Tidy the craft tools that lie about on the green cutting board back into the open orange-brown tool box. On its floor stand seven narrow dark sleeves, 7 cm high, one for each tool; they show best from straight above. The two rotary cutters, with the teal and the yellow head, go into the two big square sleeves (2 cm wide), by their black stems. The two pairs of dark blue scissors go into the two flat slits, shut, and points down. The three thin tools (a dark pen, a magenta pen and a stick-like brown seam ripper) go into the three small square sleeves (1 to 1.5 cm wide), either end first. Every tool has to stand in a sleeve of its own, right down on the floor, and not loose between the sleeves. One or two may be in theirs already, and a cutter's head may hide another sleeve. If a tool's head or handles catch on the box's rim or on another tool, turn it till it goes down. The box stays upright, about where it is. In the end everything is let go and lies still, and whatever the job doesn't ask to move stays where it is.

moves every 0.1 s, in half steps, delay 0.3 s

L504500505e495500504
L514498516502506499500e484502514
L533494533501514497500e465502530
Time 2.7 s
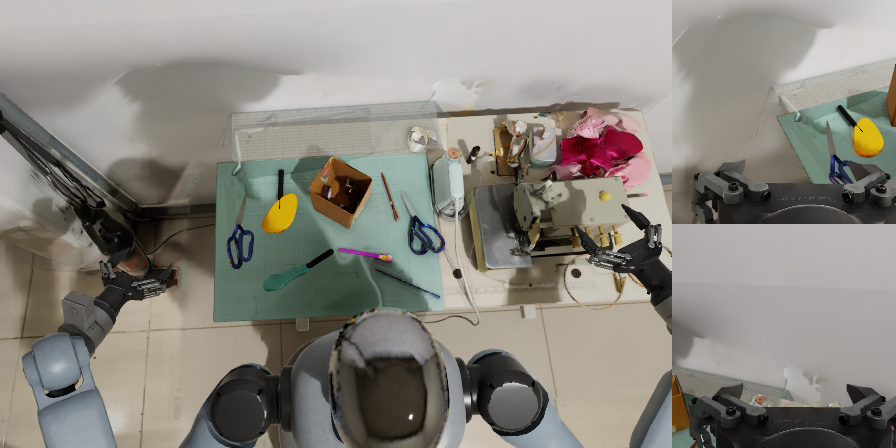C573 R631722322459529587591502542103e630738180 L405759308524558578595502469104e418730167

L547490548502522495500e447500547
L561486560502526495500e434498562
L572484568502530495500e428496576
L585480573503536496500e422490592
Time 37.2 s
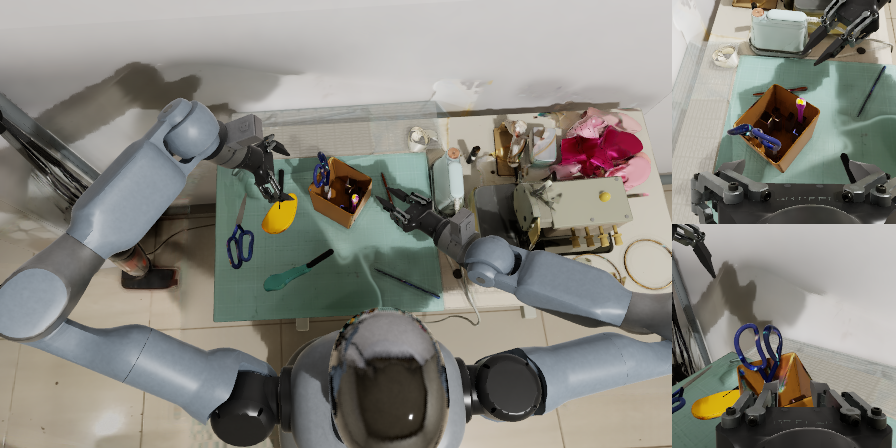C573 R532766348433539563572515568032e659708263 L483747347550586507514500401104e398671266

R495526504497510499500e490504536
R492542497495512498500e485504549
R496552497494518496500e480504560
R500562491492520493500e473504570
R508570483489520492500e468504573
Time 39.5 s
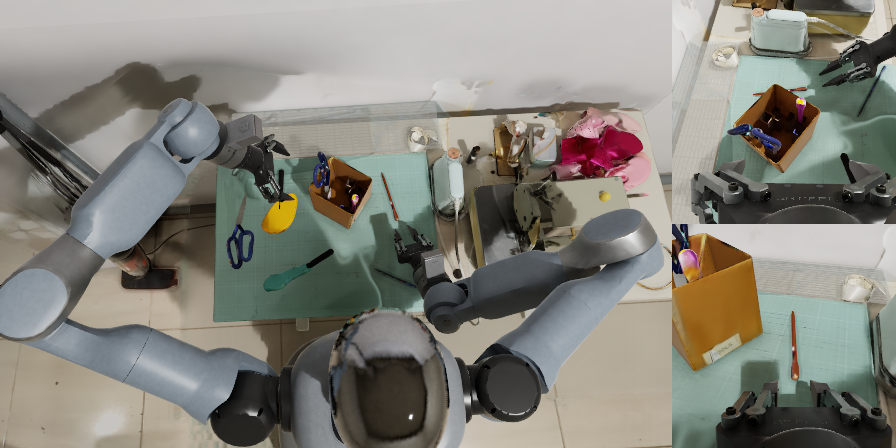C573 R547807340478562575596501527032e637711301 L483747347550586507514500401104e398671266

R496522533e475502523
R499508516502500499468
R503502505502500499468
R501502502500500500479
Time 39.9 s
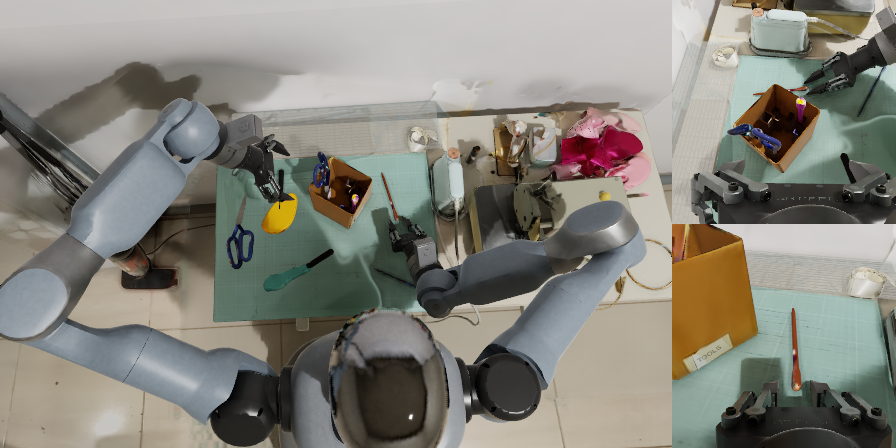C573 R545814348478562575596501527032e632713305 L483747347550586507514500401104e398671266

hold
hold
hold
R502490504
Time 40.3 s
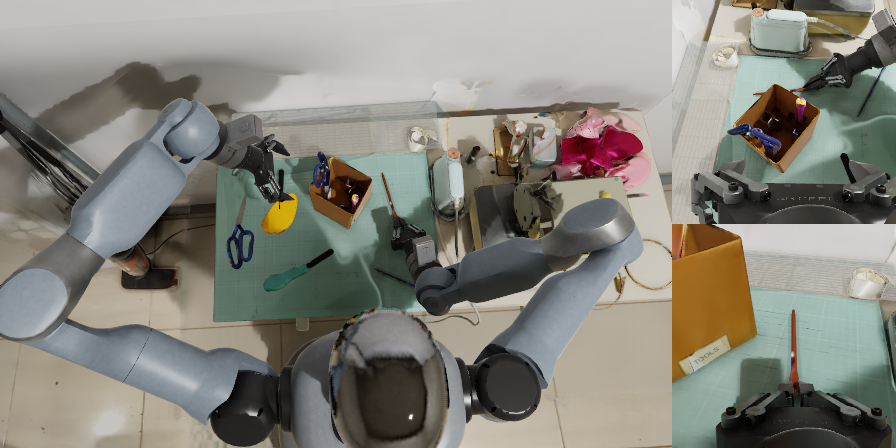C573 R545814348478562576596501527006e632712306 L483747347550586507514500401104e398671266

R501480502
R500458500
R495440498
R496454500
R495480498
hold
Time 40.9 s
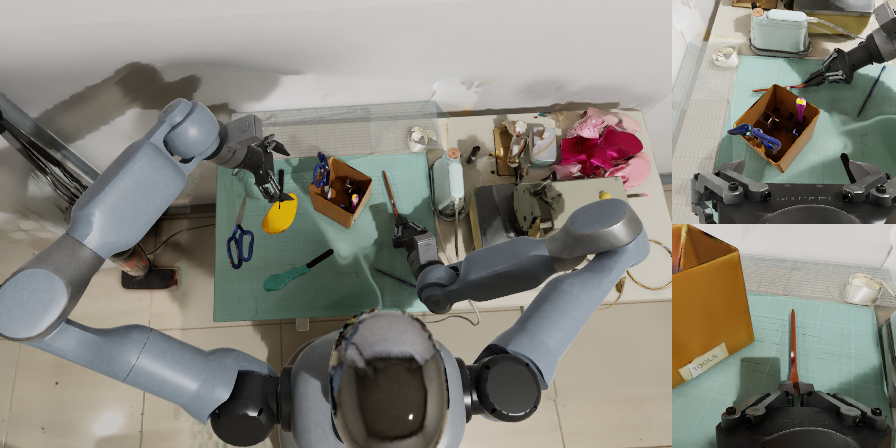C573 R546808349479562575596500526006e633709305 L483747347550586507514500401104e398671266

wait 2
R496492506503498501496e500498500
R493474528512494503496e506490493
R490446553523488507496e516478483
R491420570534482511496e527466472
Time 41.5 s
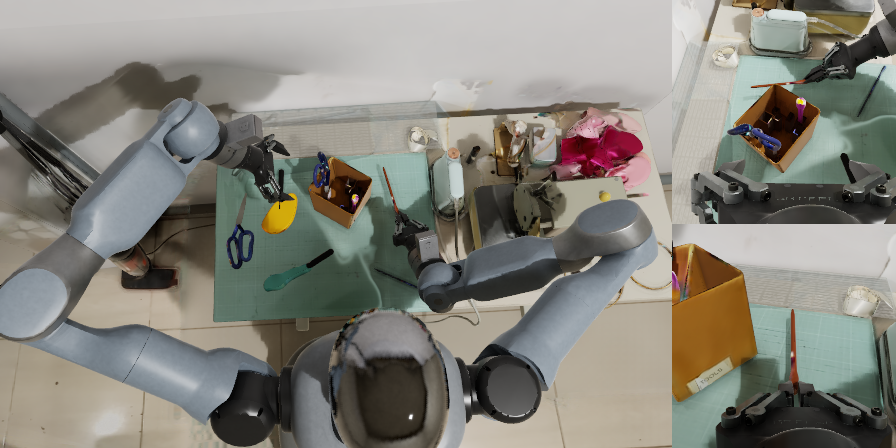C573 R545805349478561576596501527006e635706303 L483747347550586507514500401104e398671266

R490396578542474509496e532460460
R491384570547468506496e537458452
R493378554550464503496e540460444
R496384529549458497496e540462439
